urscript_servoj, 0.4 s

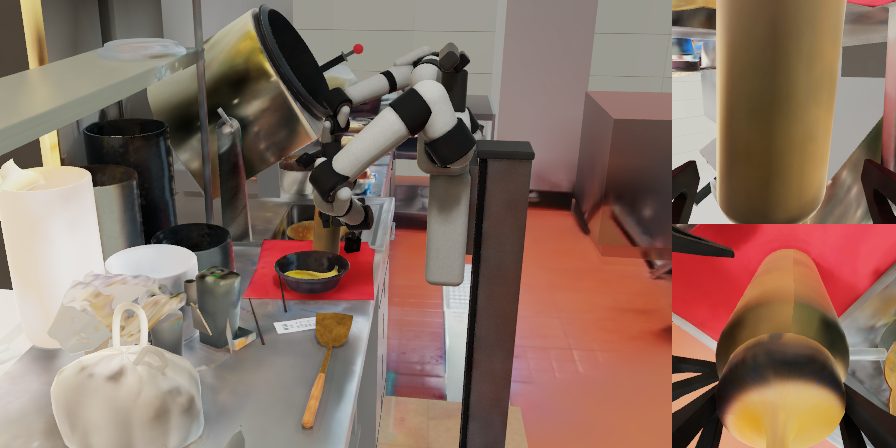R joints -55 87 -56 -132 48 73 -29, 311 -309 344, 0 0 -100, 69 -73 0, 60. L joints -55 5 -109 -95 -125 20 -43, 293 -259 282, 54 -80 -27, 83 56 0, 88. Camera 23 1727 978, 13 -93 -34, -99 -13 0
servoj([-0.9566, 1.5172, -0.9829, -2.2958, 0.8347, 1.2669, -0.5133]) # right
rq_move(86) # right
servoj([-0.9531, 0.0846, -1.9042, -1.6608, -2.1770, 0.3433, -0.7577]) # left
rq_move(5) # left

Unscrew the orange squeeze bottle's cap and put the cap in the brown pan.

rq_move(128) # right
servoj([-0.9173, -0.0897, -1.8796, -1.4416, -2.0938, 0.3463, -0.6721]) # left
rq_move(7) # left
